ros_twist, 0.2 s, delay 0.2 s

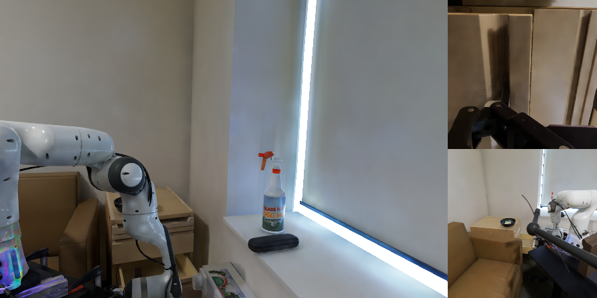R 509 15 -180, 69 73 -5, 4 2 100, 90. Camera -379 -817 498, 89 45 -11, 46 -89 3

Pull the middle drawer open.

twist: {linear: {x: -0.002, y: 0.001, z: 0.001}, angular: {x: 0.00, y: 0.00, z: 0.02}}
gripper: {position: 0.090}
